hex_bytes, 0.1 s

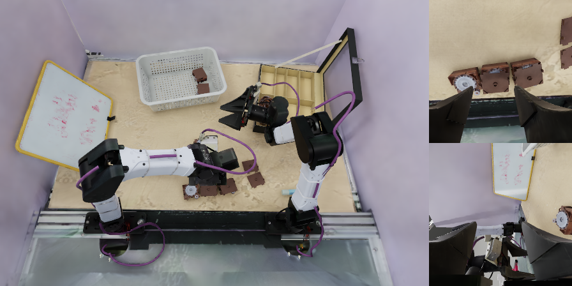R 66 794 533, -96 -1 28, -1 100 1, 78. L 19 896 321, 6 93 37, 100 -7 2, 70. Camera 975, 4 89 46, 100 -4 0

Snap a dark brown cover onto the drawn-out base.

8008008008008008002127F27FA82C82E7FB7D1380
